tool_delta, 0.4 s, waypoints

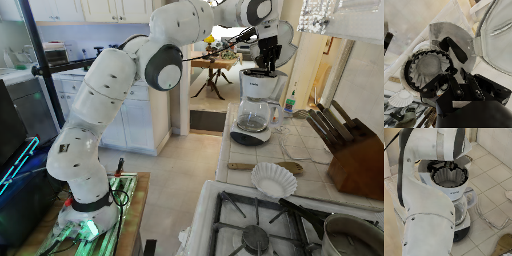R 346 181 879, 31 93 19, 79 -37 49, 31. Camera 492, 1 48 88, 100 -1 0

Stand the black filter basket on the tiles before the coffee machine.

R499498516501500500500
